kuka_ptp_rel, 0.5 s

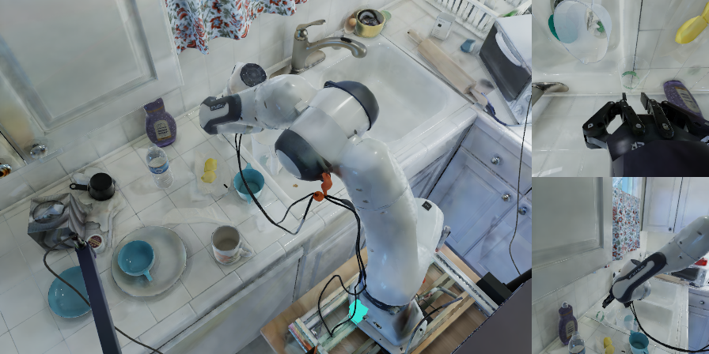R joints 22 31 -21 -113 39 173 -27, 728 -16 340, 51 -4 -86, 5 100 -1, 37. Camera -115 473 1461, 42 -33 -85, -61 -79 0

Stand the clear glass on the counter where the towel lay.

PTP_REL {A1 -0.37, A2 -0.07, A3 0.49, A4 -0.05, A5 0.30, A6 0.41, A7 -0.38}
GRIP(37.6)
